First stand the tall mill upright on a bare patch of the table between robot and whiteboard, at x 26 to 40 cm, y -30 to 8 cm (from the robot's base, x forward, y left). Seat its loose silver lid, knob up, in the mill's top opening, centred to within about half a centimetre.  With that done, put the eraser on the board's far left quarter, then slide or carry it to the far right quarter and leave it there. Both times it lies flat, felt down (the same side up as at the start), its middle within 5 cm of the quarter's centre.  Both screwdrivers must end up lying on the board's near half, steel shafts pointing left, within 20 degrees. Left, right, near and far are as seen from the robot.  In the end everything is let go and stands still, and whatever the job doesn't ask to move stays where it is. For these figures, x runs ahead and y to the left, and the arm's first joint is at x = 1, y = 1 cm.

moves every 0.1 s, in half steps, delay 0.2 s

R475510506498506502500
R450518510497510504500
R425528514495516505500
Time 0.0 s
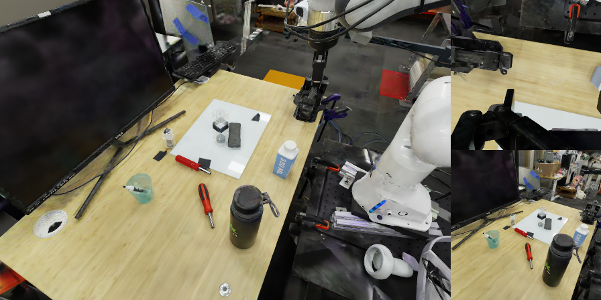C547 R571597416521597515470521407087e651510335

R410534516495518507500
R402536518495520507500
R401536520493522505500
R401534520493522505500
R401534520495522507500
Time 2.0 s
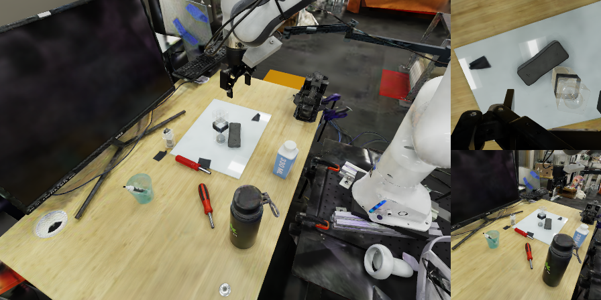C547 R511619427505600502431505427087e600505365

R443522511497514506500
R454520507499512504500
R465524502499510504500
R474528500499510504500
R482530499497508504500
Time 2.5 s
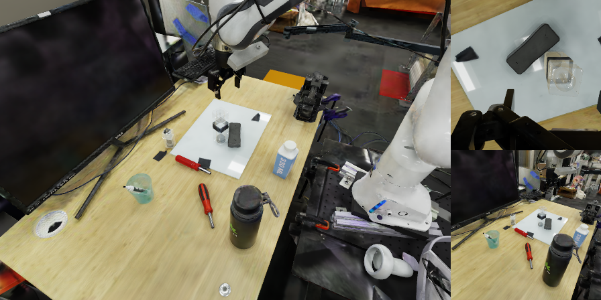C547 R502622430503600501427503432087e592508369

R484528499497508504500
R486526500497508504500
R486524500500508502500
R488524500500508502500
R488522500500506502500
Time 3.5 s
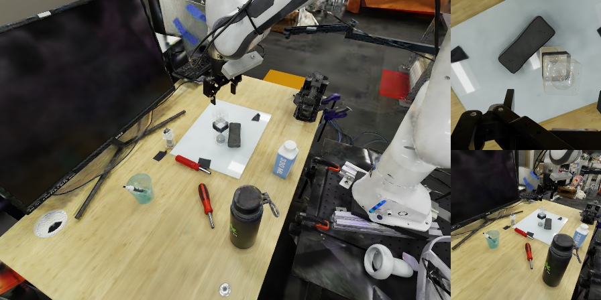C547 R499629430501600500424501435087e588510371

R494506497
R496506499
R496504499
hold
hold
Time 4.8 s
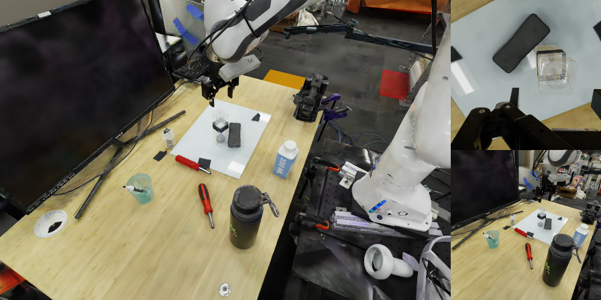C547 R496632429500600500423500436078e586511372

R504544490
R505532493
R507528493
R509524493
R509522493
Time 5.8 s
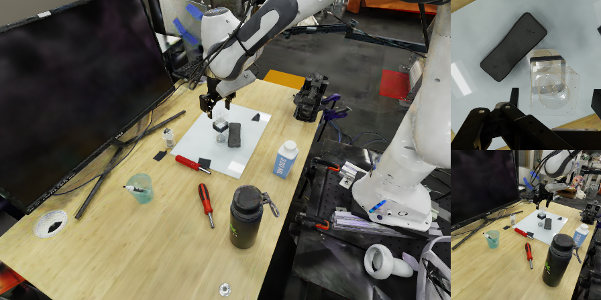C547 R494643428500600500423500436078e580515374

R511510494
R509504493
R509502493
R509500493
R509500495
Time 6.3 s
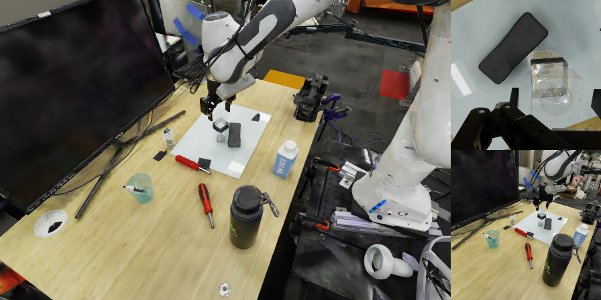C547 R494645427500600500423500436078e579516375

R507496497
R505494497
R502492498
R502494498
R502496498
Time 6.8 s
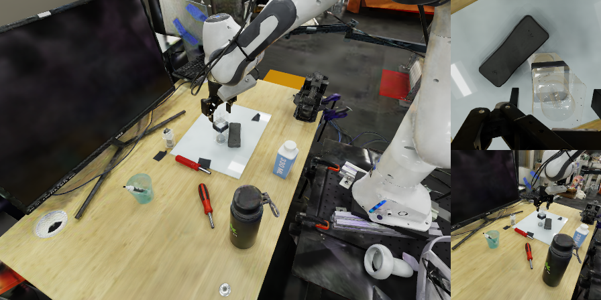C547 R495646427500600500423500436078e580516375

hold
hold
hold
hold
hold
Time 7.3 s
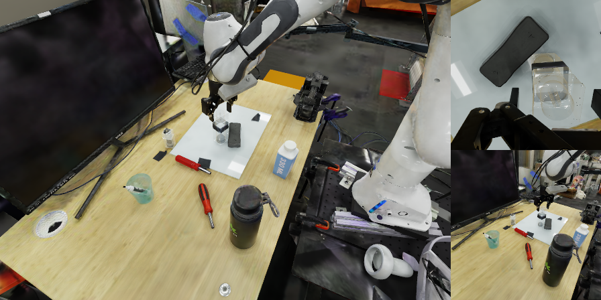C547 R496645427500600500423500436078e580515374

R500500502500500500460
R500500502500500500460
R500500502500500500460
R500500502500500500460
R500500502500500500460
R500500502500500500460
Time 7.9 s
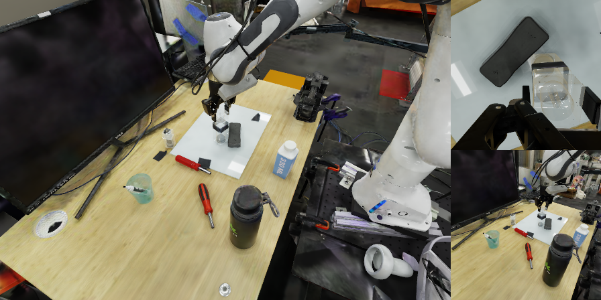C547 R496645427500600500423500436052e580515374

R500500502500500500460
R500500502500500500460
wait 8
R500472500500496500490
R500444500500490500490
R504420490500486500490
R510402479500484498490
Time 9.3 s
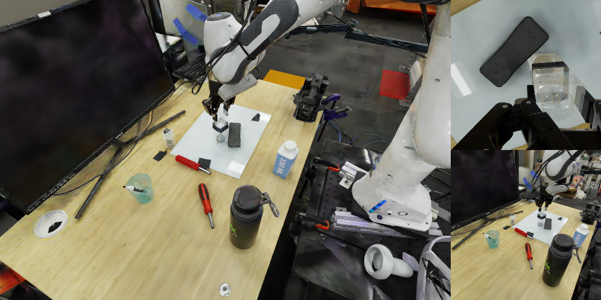C547 R496645427500600500423500436047e581515374

R520416455500482498490
R527438434500482498490
R540468415501480496490
R552488407501480494490
R560496409501480496490
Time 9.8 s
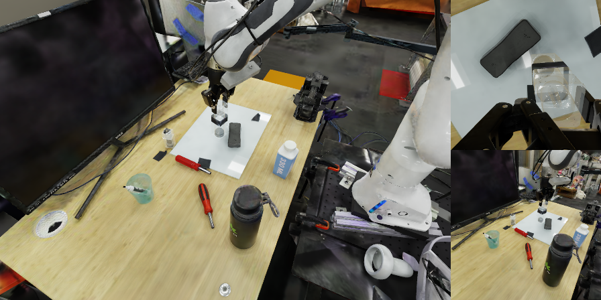C547 R496633422498600500429498430047e588510370

R563496415503480496490
R564494421504480501490
R563494425506480501490
R566494430506480503490
R568492432506480503490
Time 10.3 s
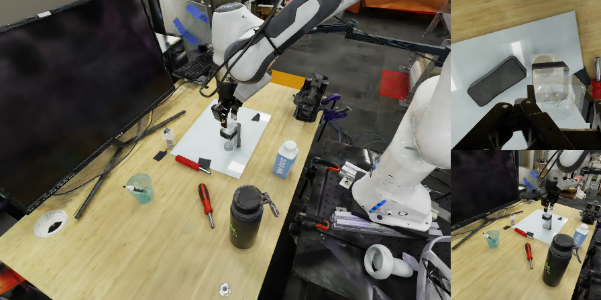C547 R505635405501600497437499423047e595506364

R571492437508480503490
R573492437508482503490
R575492441507482505490
R576490444505480505490
R577492450505480505490
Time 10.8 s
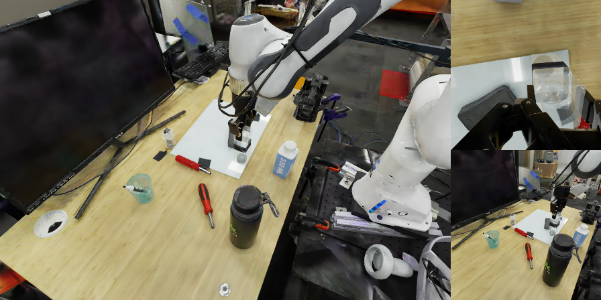C547 R516636392502600497444499417047e606503358

R572492455505482505490
R550490468505486507490
R534502477505488507490
R521510483505488507490
R512512490503490505490
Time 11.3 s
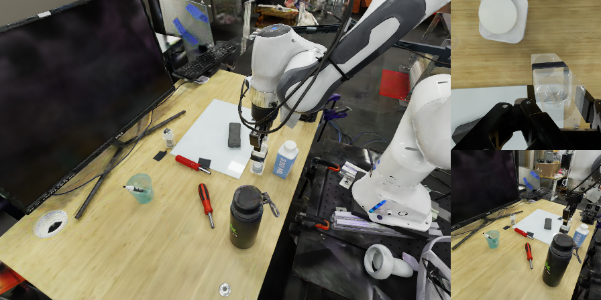C547 R529638383503600498452500412047e616502353

R505516493503490505490
R499514496503492505490
R494514497503492505490
R492514499504492503490
R490514500502492502490
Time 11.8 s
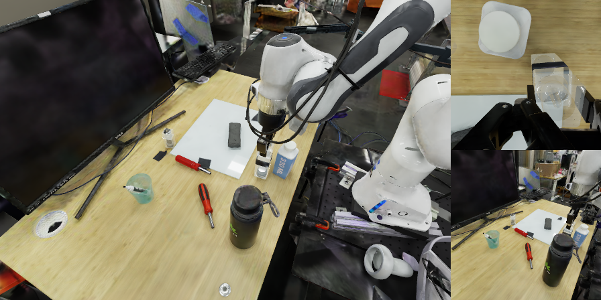C547 R533642382501600499456500410047e618502352

R488512500502494502490
R486512502502494502490
R486512502504494503490
R488506502504496503490
R488502500
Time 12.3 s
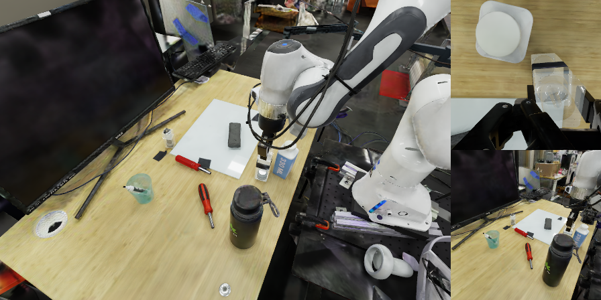C547 R534645381502600499458500409047e615502353

R488498500
R488498500
R488498500
R488498500
R492498501
R493496503
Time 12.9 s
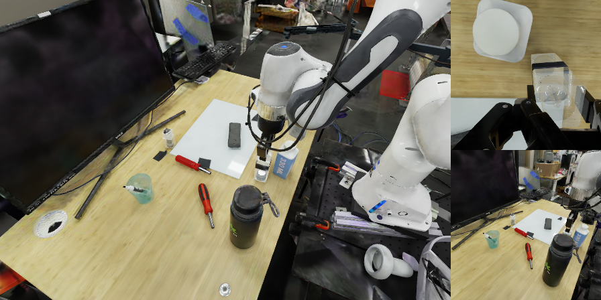C547 R533646381501600499458500409047e614502353

R495496503
R498498502
R498498502
hold
hold
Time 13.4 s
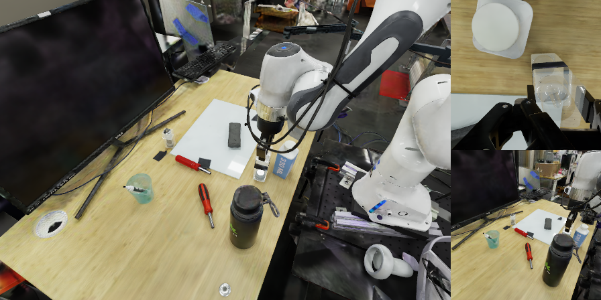C547 R532646381500600500460500408047e614502353

hold
hold
hold
hold
hold
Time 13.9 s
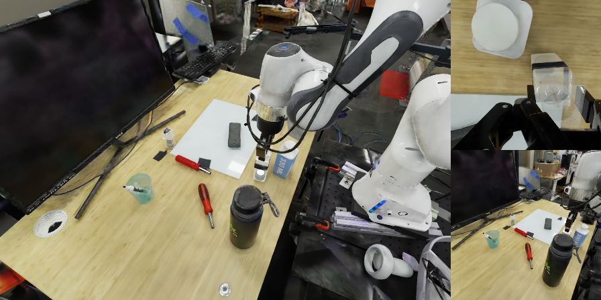C547 R532646381500600500459501409047e614502353

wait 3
R500500500498500500527
R500500500498500500527
R500500500498500500527
R502500500498500500521
R506502499498500500512
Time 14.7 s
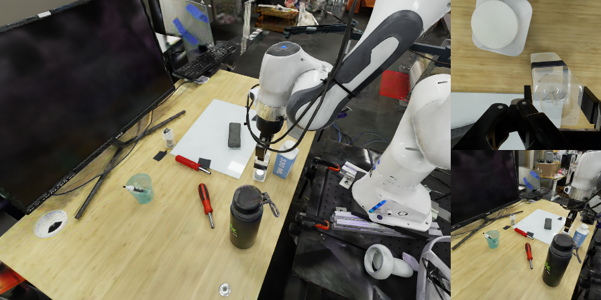C547 R532646382500600501459501409057e614502353

R506504499
R507504497
R507504497
R507504497
R507502497
R505502497
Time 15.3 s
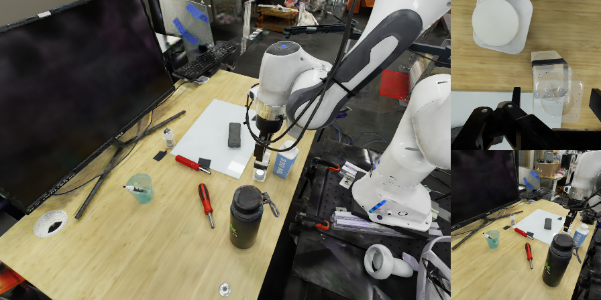C547 R531646382500600501458500409074e614502354

R503502496
hold
hold
R500498500
R500470500
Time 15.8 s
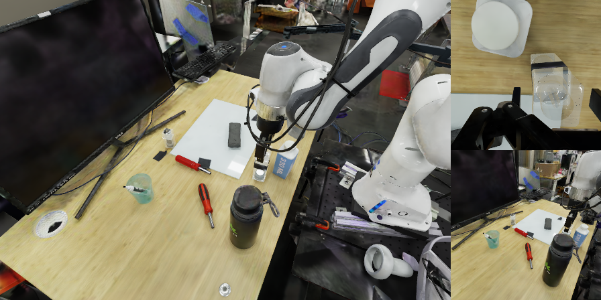C547 R532646381500600500459500409074e615502353

R498440500
R491414494
R481396491
R465400478502502502500
R453410468
R438436457502506500494
R427458449502508498494
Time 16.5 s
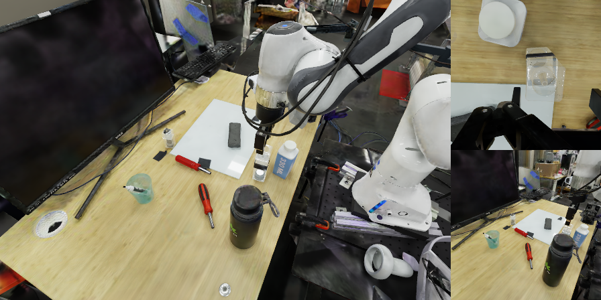C547 R530633380500600499460499408074e623502350

R422478446503508496492
R416492444501508496500
R414502441501508496493
R412506441499508496500
R415506437499508496495
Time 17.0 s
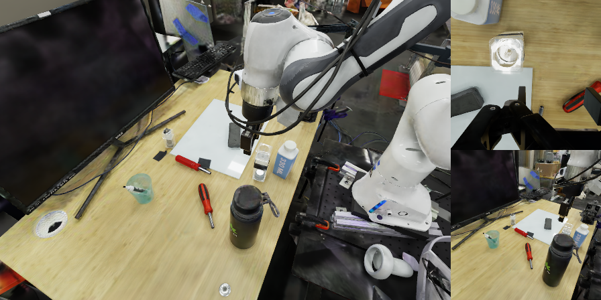C547 R518626370498600500460499409064e621502349

R418504434501508496500
R420504430501508496494
R425504427501508496500
R429504425501508496494
R434504424503508494500
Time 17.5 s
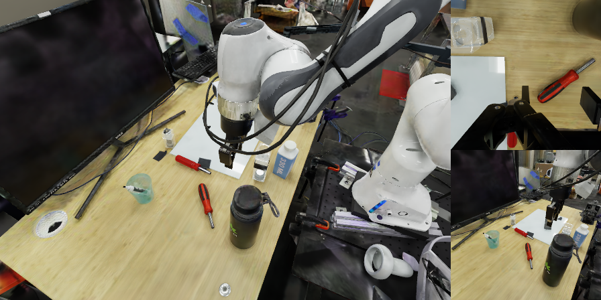C547 R505626357498600499458498409056e610502351

R440504423503508494495
R444504422505508497500
R451504419505508497494
R457504416505508497500
R463504415505508497493
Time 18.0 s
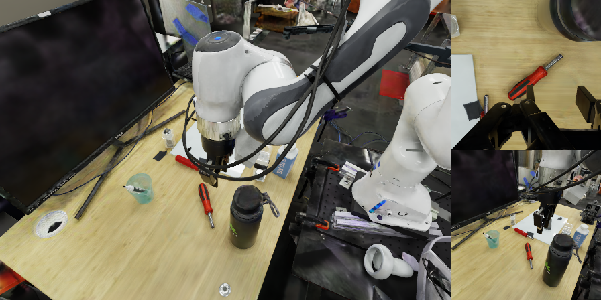C547 R496626342499600498457498410048e602504350

R470504414505506497500
R476504413505506497494
R482504412505508497500
R488504411506508499494
R494504412506508499500
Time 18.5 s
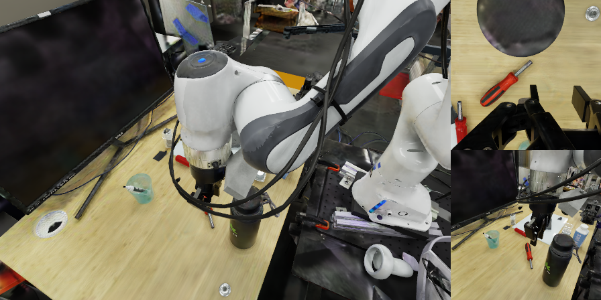C547 R492626324500600498456498410040e596505349

R500508413504508499493
R504510414504508499500
R504520417504508499494
R503530419506508499500
R502548427504506499495
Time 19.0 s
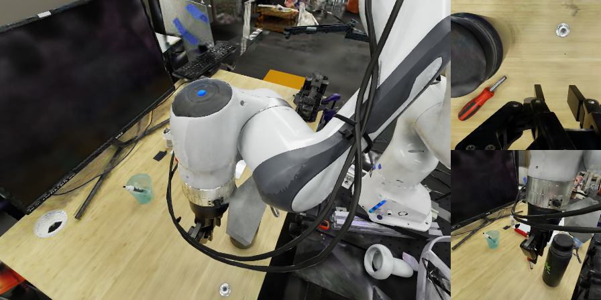C547 R494627307500600498454498411031e593507346

R497564433504506501500
R491580444502508500500
R486590451502508502500
R482592463501508504500
R480584472499508504500
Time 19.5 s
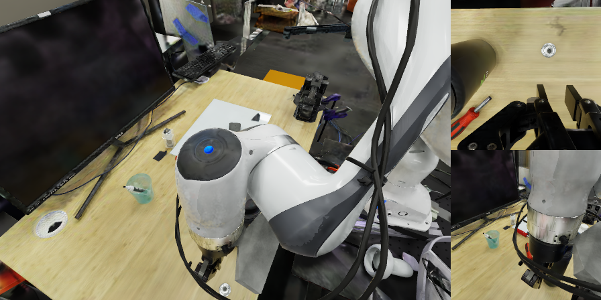C547 R498636295502600500453501412026e587509343

R479572478499506504500
R478548486499506504500
R478538488501506506500
R478534488501506506500
R480532489501506506500
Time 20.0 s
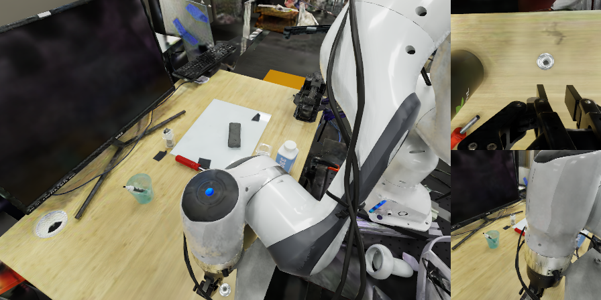C547 R498649291503600500452501412026e578514342

R482532489501506506500
R481530491499504506500
R481528491499504506500
R481528493499504506500
R483526493501506504500
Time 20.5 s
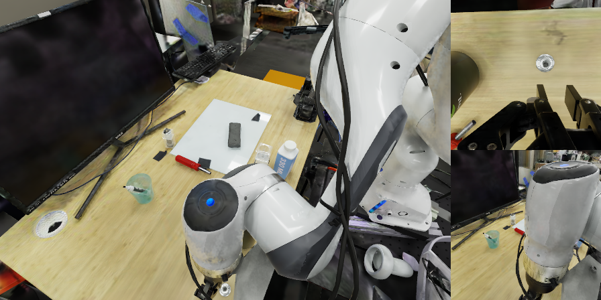C547 R498653291503600500452501412026e575516341

R483522491501506504500
R484516489501506506500
R484510489499504506500
R483508491499504506500
R483506493499504506500
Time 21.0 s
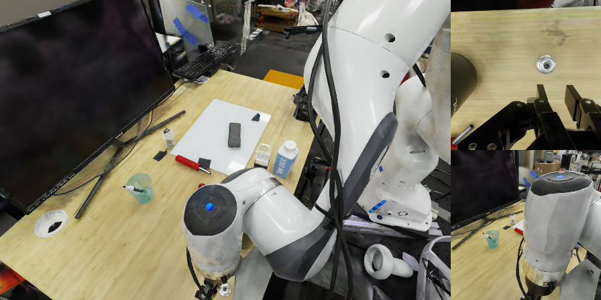C547 R498656291503600500452501413026e574517341

R485506493499504504500
R487506494
R491506494
R494504497
hold
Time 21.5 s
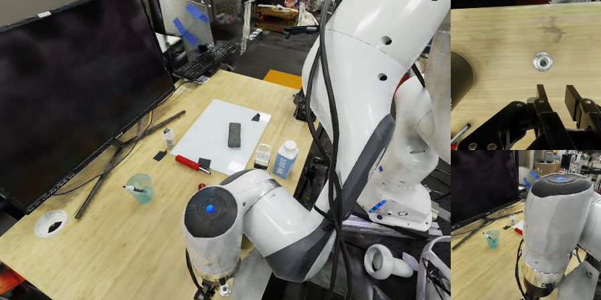C547 R496657290501600500450500413026e573518341

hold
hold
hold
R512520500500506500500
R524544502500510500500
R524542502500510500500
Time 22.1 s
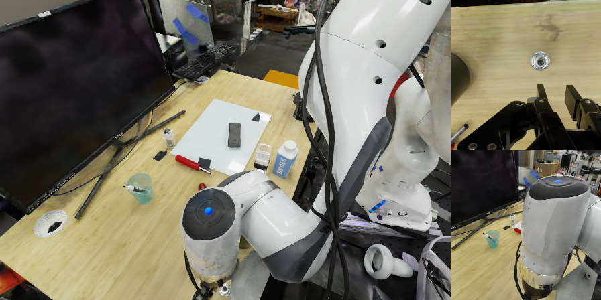C547 R496657290501600500450500414026e572519341

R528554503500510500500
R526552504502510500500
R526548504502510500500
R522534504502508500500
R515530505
